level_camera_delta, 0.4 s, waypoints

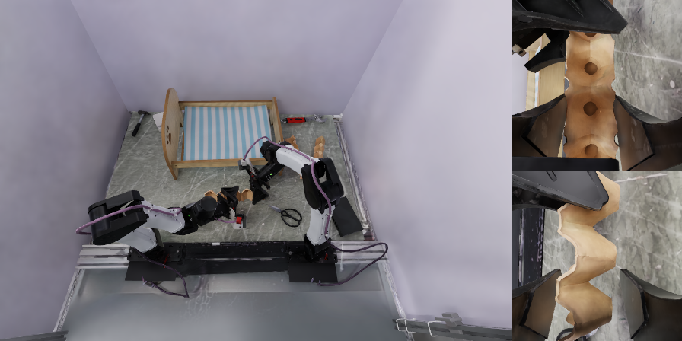R 43 895 408, -68 59 -43, -13 48 87, 66. L -22 880 402, 78 30 54, 2 86 -51, 51. Camera 974, 5 86 51, 100 -6 0

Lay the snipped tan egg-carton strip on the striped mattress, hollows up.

R500481511500500499499 L498505499499500502497
